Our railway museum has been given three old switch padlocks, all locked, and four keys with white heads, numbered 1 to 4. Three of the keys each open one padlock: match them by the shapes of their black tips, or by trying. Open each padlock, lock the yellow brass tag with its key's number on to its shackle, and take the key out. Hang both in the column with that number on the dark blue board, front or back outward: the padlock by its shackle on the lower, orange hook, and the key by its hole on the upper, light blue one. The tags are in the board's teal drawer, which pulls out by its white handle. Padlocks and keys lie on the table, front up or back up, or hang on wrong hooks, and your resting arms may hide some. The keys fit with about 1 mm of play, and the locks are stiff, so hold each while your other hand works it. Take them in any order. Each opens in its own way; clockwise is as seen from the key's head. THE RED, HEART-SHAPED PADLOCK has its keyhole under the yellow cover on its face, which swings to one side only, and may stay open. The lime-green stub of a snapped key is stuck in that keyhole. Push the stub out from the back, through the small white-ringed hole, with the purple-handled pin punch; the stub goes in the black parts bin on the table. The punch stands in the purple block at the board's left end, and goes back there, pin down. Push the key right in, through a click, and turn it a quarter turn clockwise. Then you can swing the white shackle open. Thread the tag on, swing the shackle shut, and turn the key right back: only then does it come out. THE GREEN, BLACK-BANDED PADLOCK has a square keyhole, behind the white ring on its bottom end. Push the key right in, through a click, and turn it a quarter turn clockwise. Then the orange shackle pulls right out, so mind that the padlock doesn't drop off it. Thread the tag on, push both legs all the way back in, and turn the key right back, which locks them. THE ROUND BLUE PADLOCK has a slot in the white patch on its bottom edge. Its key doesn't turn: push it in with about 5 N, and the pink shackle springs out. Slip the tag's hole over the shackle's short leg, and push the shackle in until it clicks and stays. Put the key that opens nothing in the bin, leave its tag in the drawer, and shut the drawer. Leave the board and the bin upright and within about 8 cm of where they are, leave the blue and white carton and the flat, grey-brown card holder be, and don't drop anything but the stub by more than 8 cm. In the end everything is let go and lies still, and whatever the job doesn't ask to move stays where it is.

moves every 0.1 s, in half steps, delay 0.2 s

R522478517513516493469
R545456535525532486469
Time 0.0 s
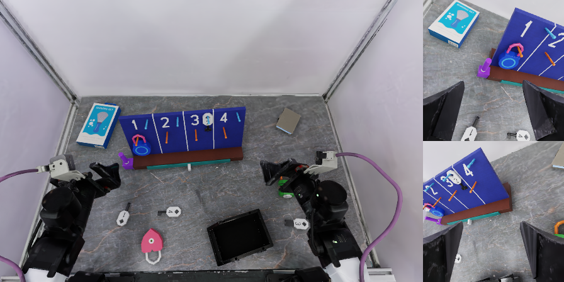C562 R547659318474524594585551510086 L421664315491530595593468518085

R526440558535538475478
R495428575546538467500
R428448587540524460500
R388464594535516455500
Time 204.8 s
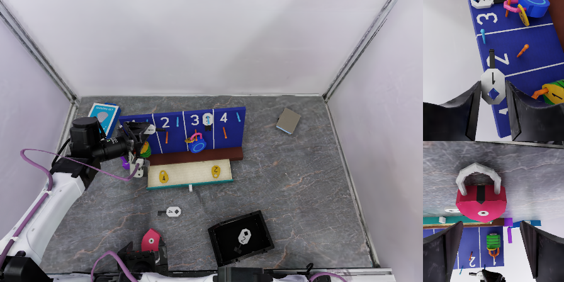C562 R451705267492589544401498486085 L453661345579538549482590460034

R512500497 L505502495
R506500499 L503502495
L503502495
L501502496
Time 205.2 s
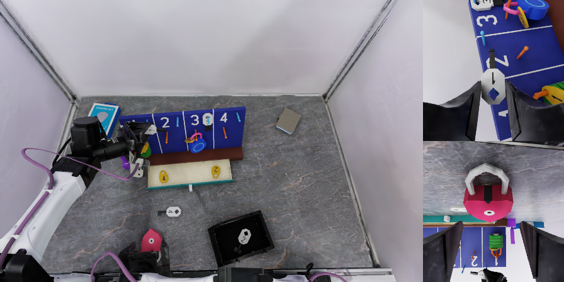C562 R453705267495590544401501487085 L454661345580537547482590460034

hold
hold
hold
hold
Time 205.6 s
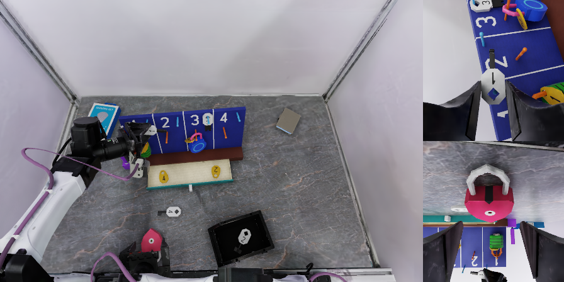C562 R453705267495590544401501487085 L454661345580537547482590459034

hold
R500516502500498500500 L501502504
R502528501 L501504506500498498490
R504532501498498499500 L500504508
R500532502 L499506513
R495528503 L499506515
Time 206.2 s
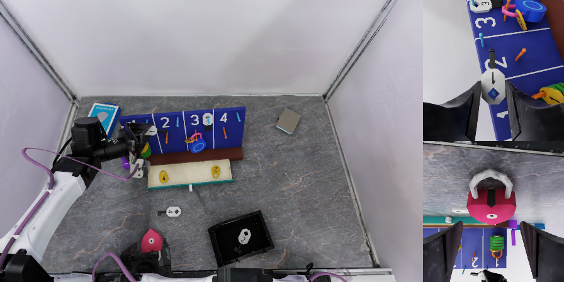C562 R454708267497590544401502487085 L454662344580537547482589459034

R496532501 L498504517
R498530500 L497498515
R498530500 L497494513
R498532500 L498494511
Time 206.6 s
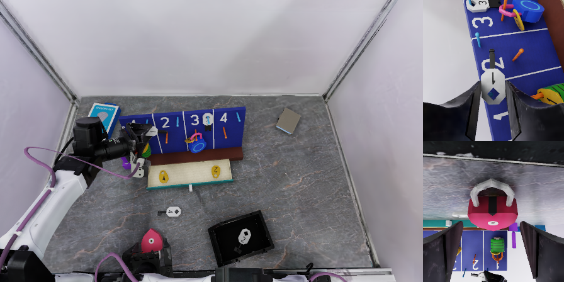C562 R454710267495590544401501487085 L454663345580538546482589457034

R499536502 L498494511
R500538502 L498496509
R500534502 L498496509
R500526500 L498496509
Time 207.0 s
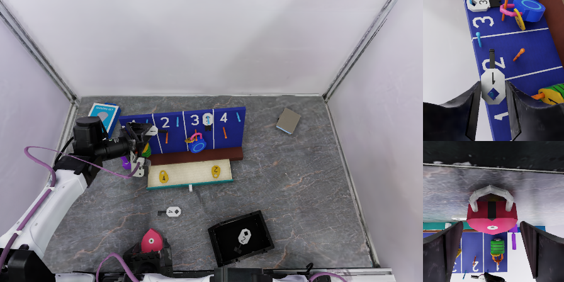C562 R454712267495590544401500487085 L454663345580538546482589458034

R498520500 L497498507
R500520500 L497500505
R500520500
R500520500
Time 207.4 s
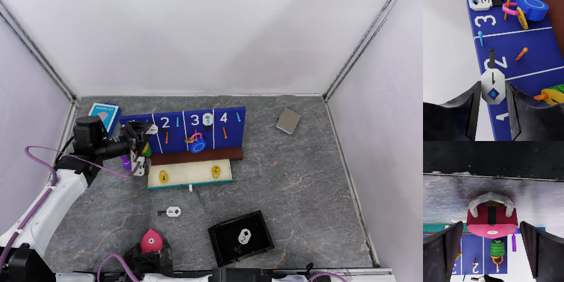C562 R454713267495590544401500487085 L454663346580537547483589459034

R500518500
R502512500
R500506500
hold
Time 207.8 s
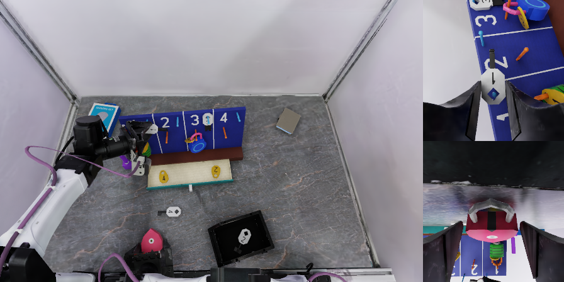C562 R454715267495590544401502486085 L454662347580537547483590459034

hold
hold
hold
R500498502500500502460 L497504507
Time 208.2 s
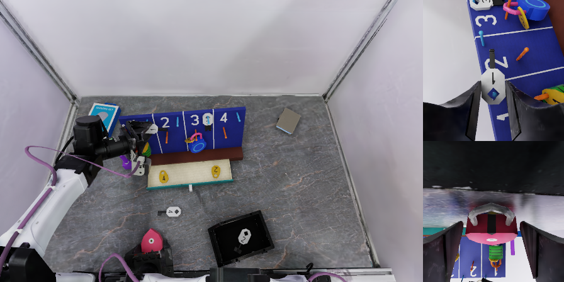C562 R453715266495590543401502486085 L454662347580537547483590459034

R500498502500500502460 L497506513500498498490
R500496502500500502460 L497510521
R500496502500500502460 L497512523
R500496502500500502460 L499506521
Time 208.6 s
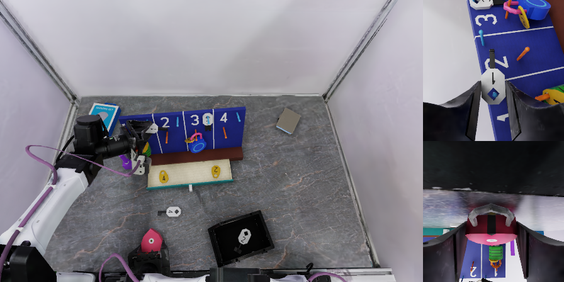C562 R453716266495590543401501486066 L454663348580537547483589458034

R500496502500500500460 L498502519
R500496502 L498502517
L498502517
R500496502 L497504513
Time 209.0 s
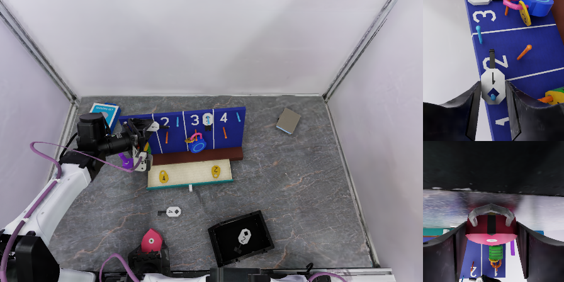C562 R453716266495590543401501485066 L454665351580537547484589458034

L496506509
L497508505
L497506503
L498506500
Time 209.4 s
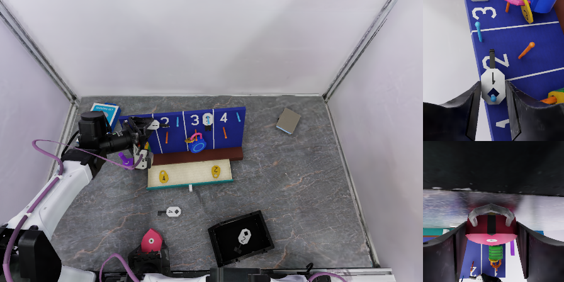C562 R453716266495590543401501485066 L454666352580537548484589458034

L498506499
L500506498
L498508499
R498496500 L498508499
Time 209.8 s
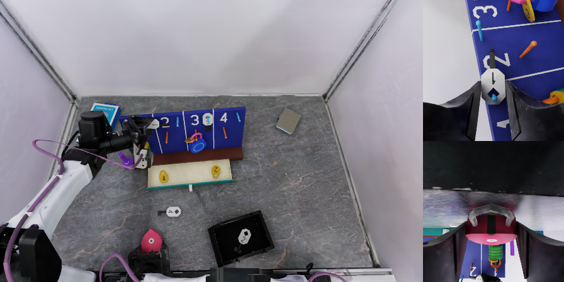C562 R453716266495590543401501485066 L454665353580536548484590459034

R498496500 L500508498
R498496500 L499508496
R498496499 L501508496
R498496499 L501508496
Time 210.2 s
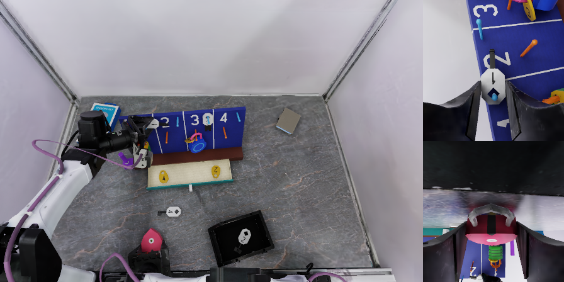C562 R453716266495590543401501485066 L454665353580536548484590459034

L501508496
R498496499 L500506498
R498496499
hold
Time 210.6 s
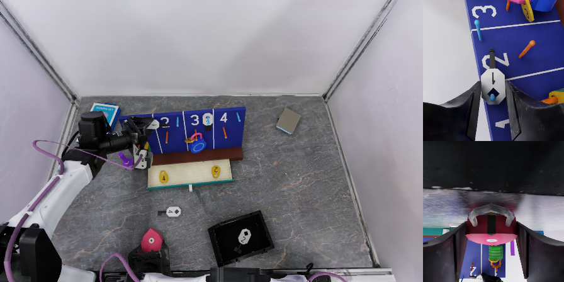C562 R453716266495590543401501485066 L454666353580536548484590459034

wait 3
L500502498500500500521
L501502498500500500522
L500502498500500500521
hold
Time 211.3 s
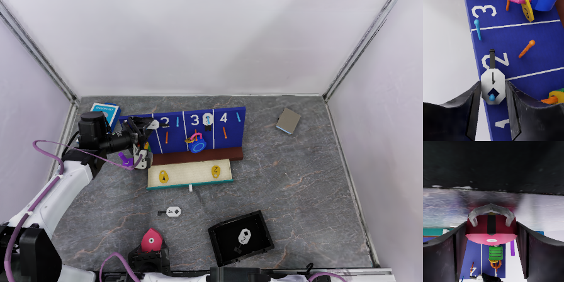C562 R453716266495590543401501485066 L454667353580536548484590459052

L500494502
L500494502
L500494502
L500494502
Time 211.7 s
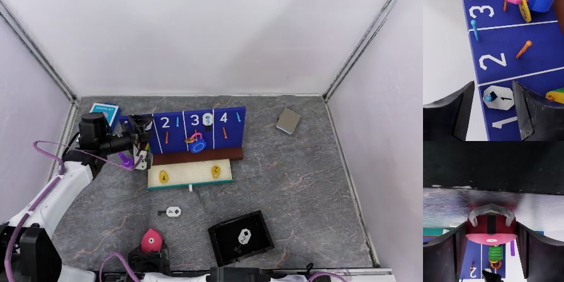C562 R453715266495590543401501485066 L454667352580536547484590458054

L500494502
L500494502
L500494502
L500496502
